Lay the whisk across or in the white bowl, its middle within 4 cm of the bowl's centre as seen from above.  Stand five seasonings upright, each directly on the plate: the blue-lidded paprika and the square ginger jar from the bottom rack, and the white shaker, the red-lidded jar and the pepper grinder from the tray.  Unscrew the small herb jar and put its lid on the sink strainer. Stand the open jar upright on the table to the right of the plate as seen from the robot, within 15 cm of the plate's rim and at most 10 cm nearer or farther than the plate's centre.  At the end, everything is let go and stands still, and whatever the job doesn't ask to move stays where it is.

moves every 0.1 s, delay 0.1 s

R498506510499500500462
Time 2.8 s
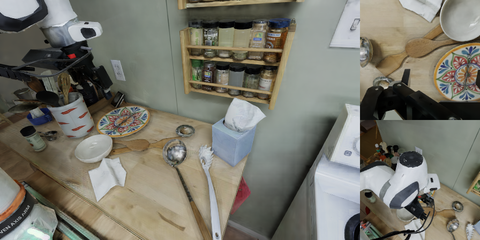C536 R433566377508599510413502549088e361480273

R496513521499500501462
R493519532498500501465
R491524541498500502474
R491525545498500503483
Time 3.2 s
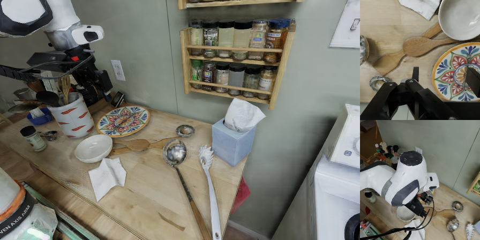C536 R431570381508599509412502548062e364477276

R492524548498501503493
R493523548498501503500
R492523549498501503500
R492523549497501503500
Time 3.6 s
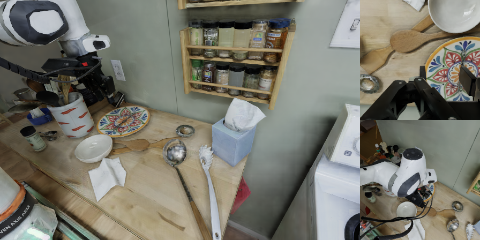C536 R429577392506600507412502547050e371472288

R492523549497501503500
R492524550498501503500
R492524550498502503500
R492524550498502503500
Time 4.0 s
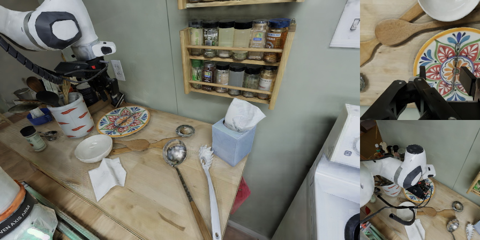C536 R426585404505600504411502546050e378469303

R492524549498502503500
R494517538499501503500
R495515535499501503500
R495513532
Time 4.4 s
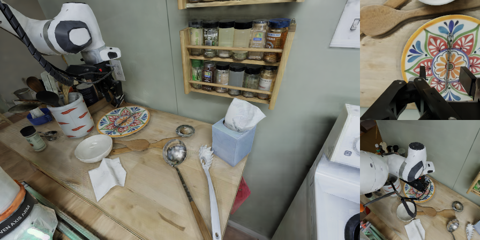C536 R424591415503600502411501545050e384469316

R494511530
R494509526
R495507523500502501500
R496506520
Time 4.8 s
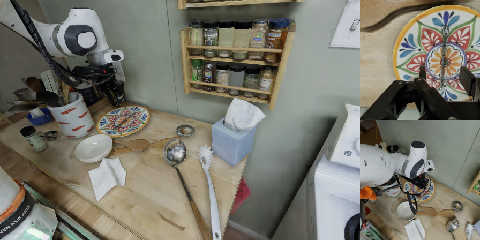C536 R423595421501600501411501545050e387470323

R497505519
R498504517500502501500
R498504516
R498504516
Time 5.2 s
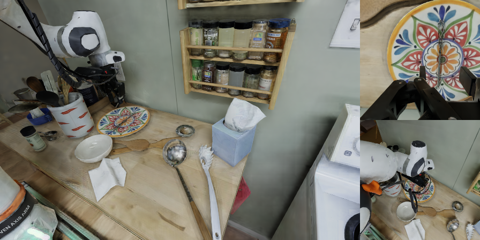C536 R422597425500600501411500546050e388471327

R497504515
R497502513
R498500511
R499499509
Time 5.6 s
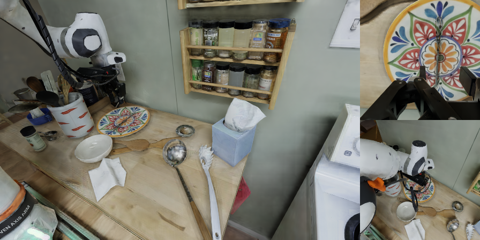C536 R421599427500600500411500546050e389472330

R499498507
R499498506
R499498506
R499499505
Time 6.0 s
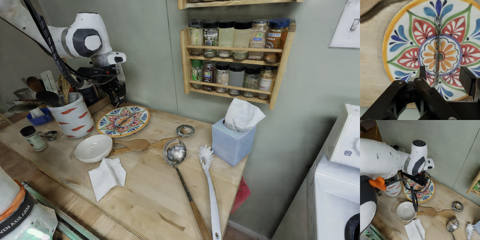C536 R421599428500600500411500546050e390472330

R499500504
R500500502
hold
hold
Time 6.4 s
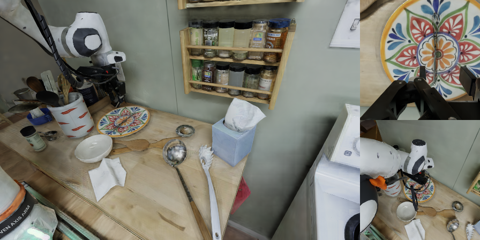C536 R421598429500600501412500547050e390472331

hold
hold
R502508502499499500480
R502516504499499500480
R504527508499499500482
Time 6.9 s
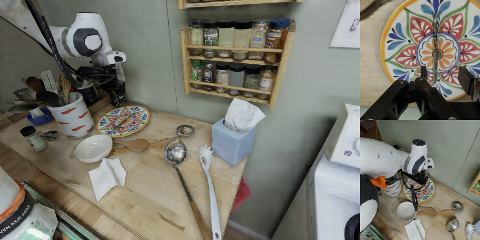C536 R421599429500600501412499547043e390473332

R505535511499499500492
R506539513
R507541514499498499500
R507541514
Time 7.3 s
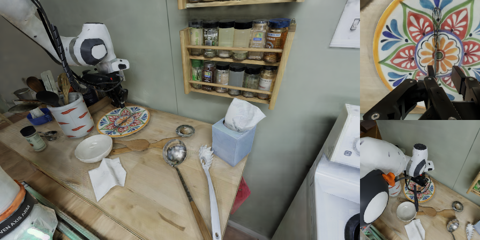C536 R421608432499600500412499547030e393476338

R506539512
R505528509
R505524506
R505520504
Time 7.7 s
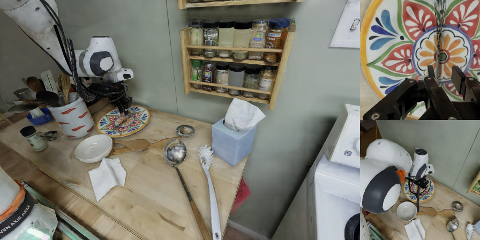C536 R422620435499600500411499546030e397480347

R505518503
R505516502
R505512501
R505510500
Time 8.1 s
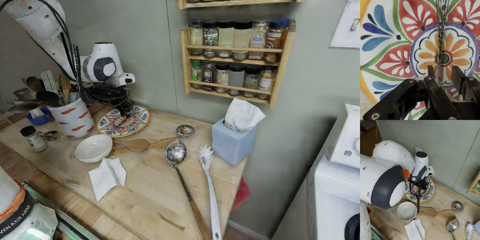C536 R422625436499600500411499546030e399483350

R505508500
R505508500
R504509499
R504509499
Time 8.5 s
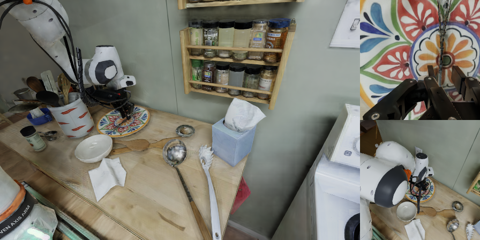C536 R422628436499600500411499546030e400484352

R504507499
R505504499
R505501499
R505500499
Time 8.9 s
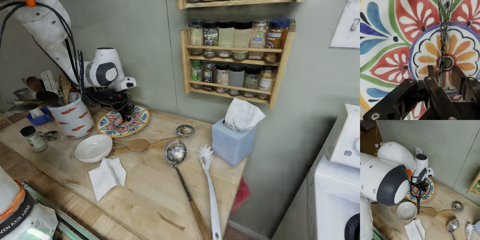C536 R422630436499600500411499546030e400485353

R505500499500499498470
R505501499500499498470
R503501499500499499473
R501501499500500500482
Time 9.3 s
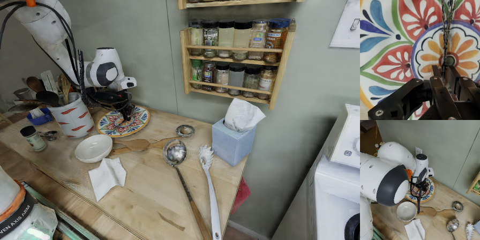C536 R423630436500600500411500545013e400485353

R501501498500500500491
hold
hold
hold
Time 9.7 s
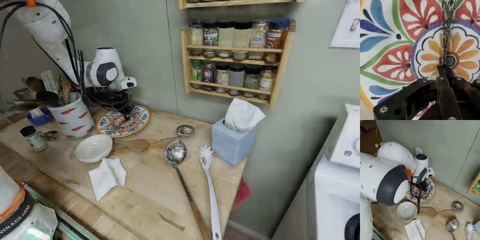C536 R423630436500600500411500545005e400485353

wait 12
R498489496
R497478494
R494464487499497501496
R492451480499495502496
R489450468500490505496
R487455459500486508496
R485465451500482510496
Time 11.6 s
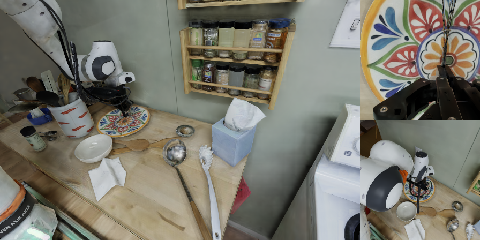C536 R423621432499600500409499540005e397480347

R485472448500480511496
R484477448501479512496
R483478449501478512496
R482478451502478512496
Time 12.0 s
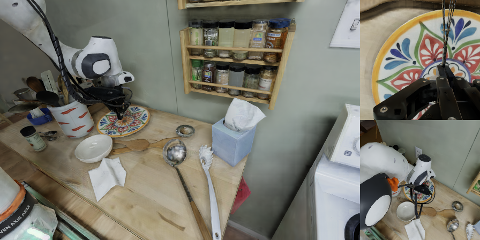C536 R422616418490599498403491522004e394475336

R482478452502478512496
R483477453502478512496
R484477453503478512496
R484477454503478512496
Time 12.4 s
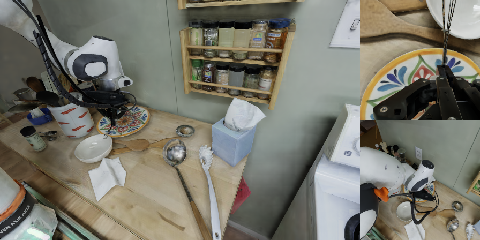C536 R419614404480598494402480501004e391472328

R484478454503478512496
R480484456503480511496
R477490461504483510496
R480492473504488508496
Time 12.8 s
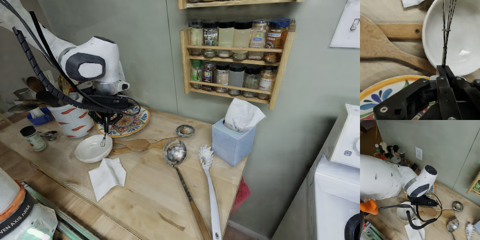C536 R416612390472596489406471481004e388470321

R479498482503492506496
R479501489503495504496
R480503493503497504496
R481503497504498503496
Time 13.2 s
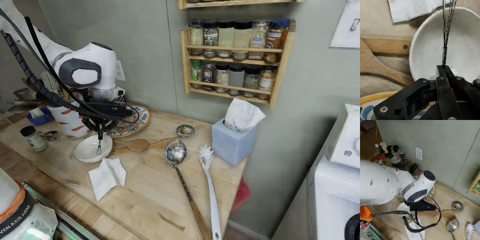C536 R412614383469594487410466473004e387469318

R484501501504499502496
R486500504504499501496
R487499505504499501496
R487500506504499501496
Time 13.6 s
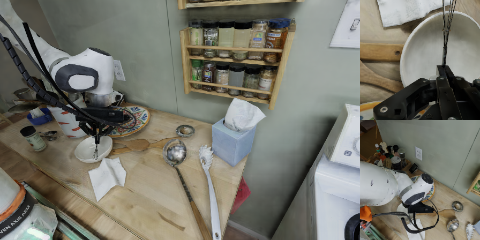C536 R409617381468594486410466473004e386469318

R487501505504499501496
R488501505503499501496
R488501505503499501496
R490499506503500501496
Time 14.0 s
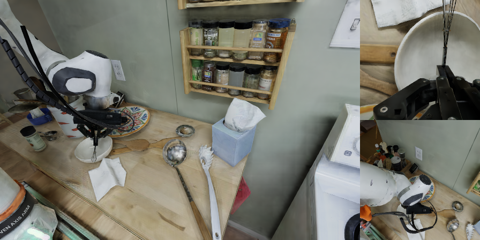C536 R407618380469594487410466472004e386469318

R492498507503500502496
R493497507503500502496
R493497507503499502496
R493497507503499502496
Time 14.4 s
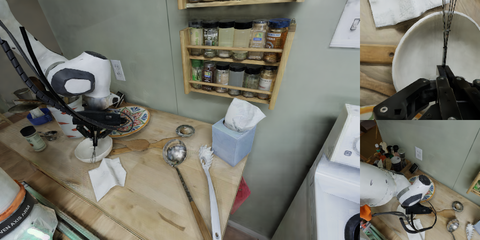C536 R406619380469594487410466472004e386469318

R493497507503499501496
R494497506
R497497504
R499497503
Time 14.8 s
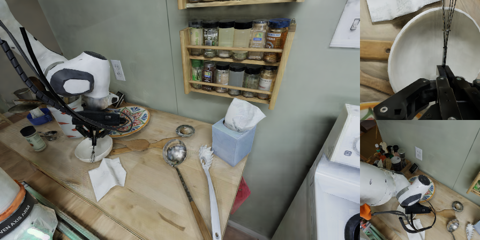C536 R405619381468594488411466471004e386469318

R500497501
R501497501
R501497500
R501498499
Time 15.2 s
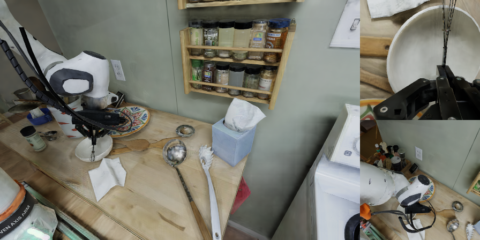C536 R405618382468594489411466470004e386469318

hold
R500500498
R500500498
hold
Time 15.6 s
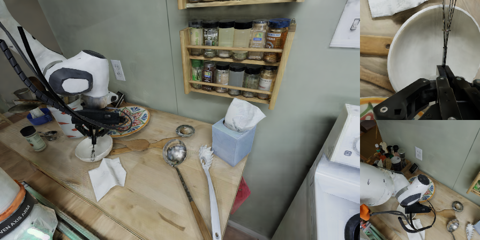C536 R405618382468594490411466470004e385469318

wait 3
R500500499499500501526
R500500499499500501526
R500500499499500501524
R500500499499500501515
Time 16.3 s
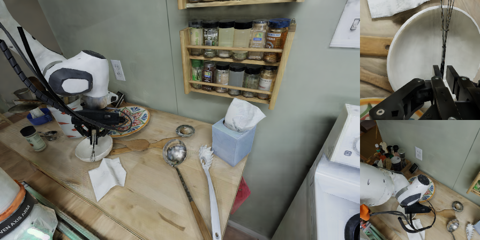C536 R405618382468594490411466470019e385469318

R500500499499500501506
hold
hold
hold
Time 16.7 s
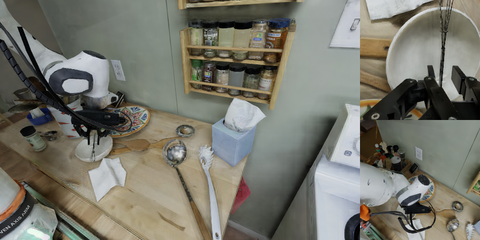C536 R404618381467594489411466471030e385469318

hold
R501500502
R501500502
hold
R505489502
R509477503
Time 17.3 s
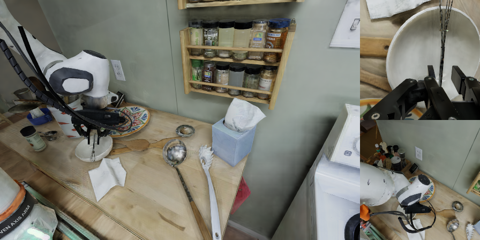C536 R404618382467594489411465471030e385469317

R517462508501502498500
R524450511502503496500
R526448513503506495500
R525451515503507494500
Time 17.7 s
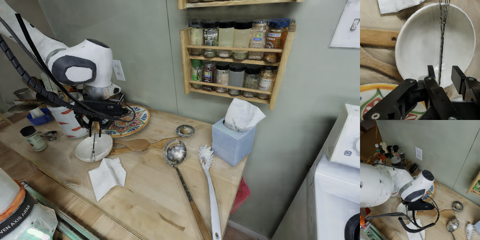C536 R409608385466594491411465471030e383469314

R525456514503508493500
R526461514503509493500
R529464512503509493500
R532466511503509493500
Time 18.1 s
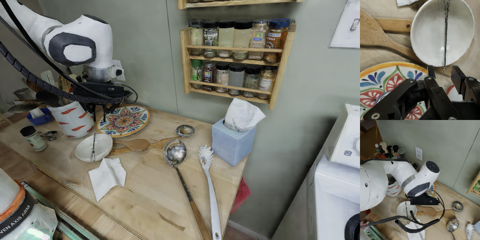C536 R417595391471596498407471476030e379469307

R536468508503509493535
R538470506503510493535
R540472503503510494532
R541474501503509494524
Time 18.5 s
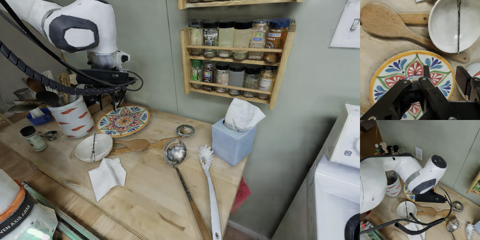C536 R427586394477597505404478483045e378469305

R542476499503509494515
R543477499502509494507
R543479498502509494500
R543479499503509494500
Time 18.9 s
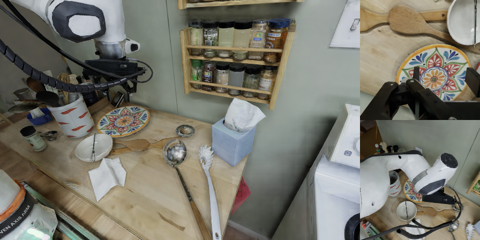C536 R441578395482598511402483490065e378469304

R544480499503509494500
R545481500503509494500
R546482501503509493500
R548483502503509493500
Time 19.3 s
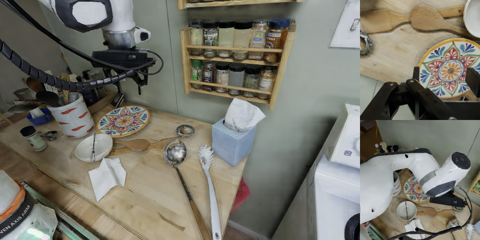C536 R453571393488598516401488497065e379469304

R549485503503509493500
R549485503504508494500
R550485502504508494500
R550485501505507494500
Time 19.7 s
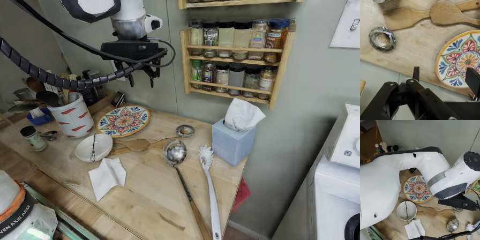C536 R466565392494597522400493505065e380469304

R550484500506506495500
R549484500507505495500
R549483499509504495500
R548483500510503496500
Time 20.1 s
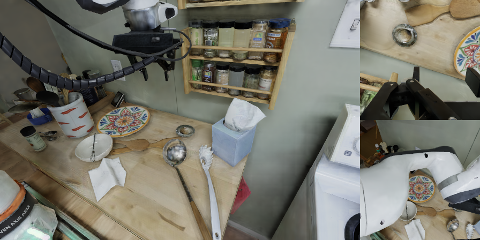C536 R480558390500596527401497511065e383469305

R547483499511502496500
R547483499512502496500
R547483498513501497500
R547482496513500497500
